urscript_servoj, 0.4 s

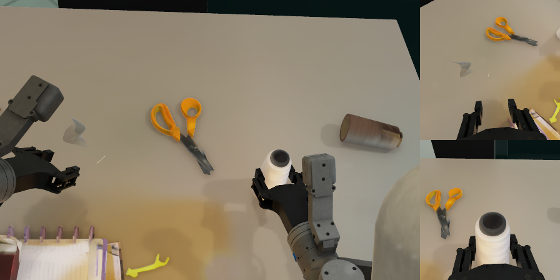R joints 35 29 -89 -94 56 -12 -61, 481 -44 66, 94 13 -31, 14 -99 -1, 49. L joints -41 87 63 -110 -73 24 -12, 447 302 153, 59 -42 -69, -57 -82 0, 41. Camera -1 194 854, 57 -13 -81, -8 -99 11
servoj([0.6110, 0.5088, -1.5464, -1.6335, 0.9829, -0.2048, -1.0664]) # right
rq_move(82) # right
servoj([-0.7233, 1.5240, 1.0915, -1.9188, -1.2701, 0.4269, -0.2046]) # left
rq_move(111) # left

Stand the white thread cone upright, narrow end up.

rq_move(1) # right
rq_move(108) # left
